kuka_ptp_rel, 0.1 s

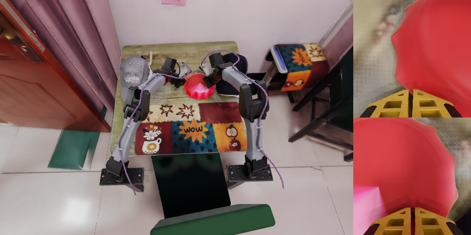R joints 16 130 104 -37 -5 -18, 519 -150 50, 41 21 -89, 56 -82 6, 0. L joints -24 151 126 -25 23 26, 558 -15 19, 37 -60 -71, -86 -51 -1, 0. Camera -179 30 951, 46 1 -89, -2 -100 -2

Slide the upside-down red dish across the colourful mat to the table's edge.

R: PTP_REL {A1 -0.01, A2 1.08, A3 2.44, A4 -3.11, A5 0.91, A6 -3.52}
L: PTP_REL {A1 -0.06, A2 -0.23, A3 -0.59, A4 0.53, A5 0.08, A6 -0.07}
